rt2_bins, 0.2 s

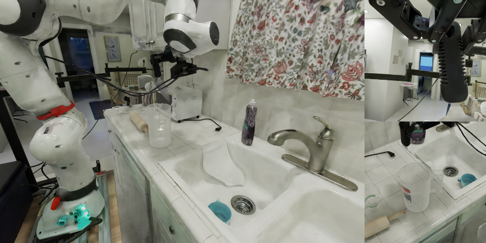R 386 188 622, -28 92 -27, 95 31 8, 35. Camera 123 -612 658, 41 83 -38, 89 -45 0

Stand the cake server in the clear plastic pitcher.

0 124 129 128 138 138 127 255
